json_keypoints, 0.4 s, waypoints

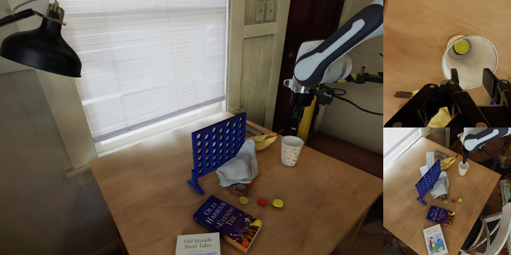R 419 -342 156, 2 5 -100, 14 99 5, 38. Camera 444 526 605, 41 -78 -47, -90 -43 -6
{"arm": {"points": [417.1, -347.5, 275.5, 415.2, -370.3, 154.2, 423.0, -313.1, 157.1]}}

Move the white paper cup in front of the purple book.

{"arm": {"points": [407.7, -388.4, 274.8, 405.2, -402.1, 152.2, 414.7, -345.2, 159.4]}}
